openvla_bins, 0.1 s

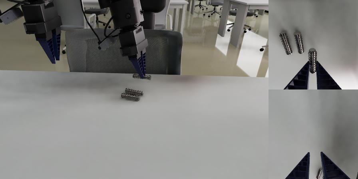R -224 -86 584, 0 88 48, 11 -47 87, 24. L 25 -47 661, 20 90 38, 36 -43 82, 15. Camera 327, 1 -88 -47

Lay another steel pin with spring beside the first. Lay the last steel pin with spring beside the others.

128 128 128 128 128 128 58 126 132 131 128 128 128 1
